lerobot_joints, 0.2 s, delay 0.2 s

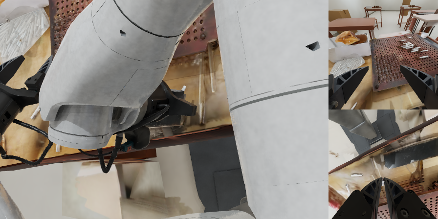R joints 2 -90 -29 -108 8 43 61, 251 58 59, 14 -8 -99, 43 90 -1, 5. L joints 117 -83 -125 -134 9 49 -55, 356 312 145, 78 -20 -59, -26 -97 0, 90. Camera 110 -236 709, 16 45 -88, -13 -88 -47
{"right_j1.pos": 2.3, "right_j2.pos": -89.9, "right_j3.pos": -28.9, "right_j4.pos": -108.0, "right_j5.pos": 7.7, "right_j6.pos": 42.9, "right_j7.pos": 61.4, "right_grip.pos": 6, "left_j1.pos": 116.8, "left_j2.pos": -83.2, "left_j3.pos": -125.2, "left_j4.pos": -133.9, "left_j5.pos": 9.1, "left_j6.pos": 48.8, "left_j7.pos": -55.2, "left_grip.pos": 100}

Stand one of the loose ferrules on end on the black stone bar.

{"right_j1.pos": -15.3, "right_j2.pos": -78.8, "right_j3.pos": -11.2, "right_j4.pos": -96.6, "right_j5.pos": 23.5, "right_j6.pos": 42.2, "right_j7.pos": 53.0, "right_grip.pos": 3, "left_j1.pos": 116.8, "left_j2.pos": -83.2, "left_j3.pos": -125.2, "left_j4.pos": -133.9, "left_j5.pos": 9.1, "left_j6.pos": 48.8, "left_j7.pos": -55.2, "left_grip.pos": 100}
